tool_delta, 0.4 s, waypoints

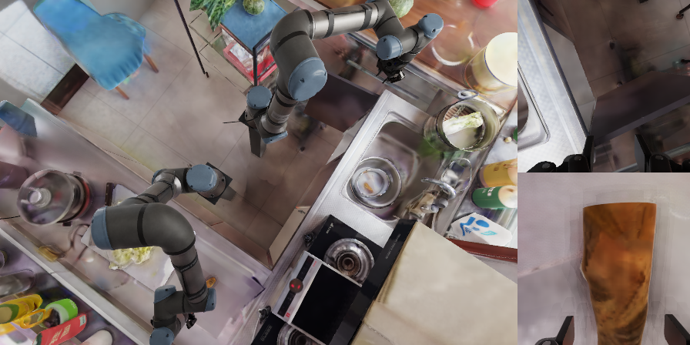R -331 1196 -434, 0 100 -1, -65 1 76, 80. L 560 1001 597, -1 100 0, -59 0 81, 40. Camera 1888, 0 99 16, 100 0 0

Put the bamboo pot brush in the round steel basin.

R499501510500500500500 L500500500500500500501
